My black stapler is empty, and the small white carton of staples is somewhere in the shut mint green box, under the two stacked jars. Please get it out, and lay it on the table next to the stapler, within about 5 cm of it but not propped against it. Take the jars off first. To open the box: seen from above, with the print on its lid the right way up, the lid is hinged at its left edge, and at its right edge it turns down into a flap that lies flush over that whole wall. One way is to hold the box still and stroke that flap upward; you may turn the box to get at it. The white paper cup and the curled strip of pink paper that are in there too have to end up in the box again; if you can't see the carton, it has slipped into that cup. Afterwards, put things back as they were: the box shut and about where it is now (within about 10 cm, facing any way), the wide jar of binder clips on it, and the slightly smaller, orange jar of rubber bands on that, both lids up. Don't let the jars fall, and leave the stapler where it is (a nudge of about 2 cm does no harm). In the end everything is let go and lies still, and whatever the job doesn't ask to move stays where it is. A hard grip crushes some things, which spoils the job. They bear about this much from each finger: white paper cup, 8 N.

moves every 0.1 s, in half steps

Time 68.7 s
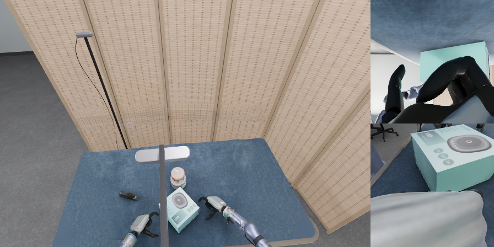C545 R525789360417550474471500596097e597732275 L458790341586551508490501600097e385715268

R501498490 L505504488
R500498496 L502502494
hold
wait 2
R489502487 L513504513
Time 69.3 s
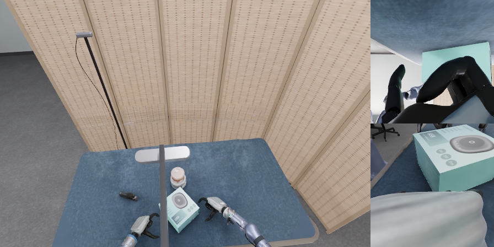C545 R525789359418550474470500595097e597732274 L458790340586550508490501599097e385715267

R475508476 L527510524
R473508476 L527506524
R481504485 L519502517
R493502482500504500500 L505500520500504498500
